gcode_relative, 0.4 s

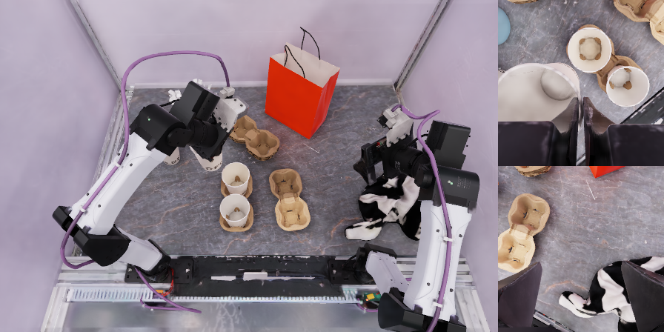R 218 -274 303, 72 40 -56, 50 -87 1, 85. L 247 108 300, 44 -38 -81, -72 -69 -7, 5. Camera -172 4 953, 49 3 -87, 1 -100 -3

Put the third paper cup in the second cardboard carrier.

T1 G91 G1 X0.0 Y0.0 Z0.0 A0.0 B0.0 C0.0 S85.7
T2 G91 G1 X-27.3 Y-44.9 Z-13.3 A0.4 B-0.3 C-4.3 S2.0
